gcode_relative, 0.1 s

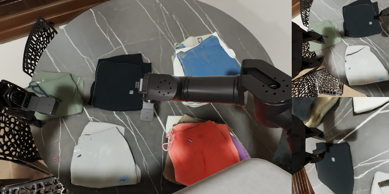R 578 8 57, 49 0 -87, 18 98 10, 45. L 448 412 147, 9 -3 -100, -95 28 -10, 46. Camera 164 62 844, 41 -5 -91, -12 -99 0

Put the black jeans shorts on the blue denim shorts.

T1 G91 G1 X-2.2 Y11.1 Z-2.3 A2.7 B-0.7 C0.0 S45.8
T2 G91 G1 X0.0 Y0.0 Z0.0 A0.0 B0.0 C0.0 S46.0
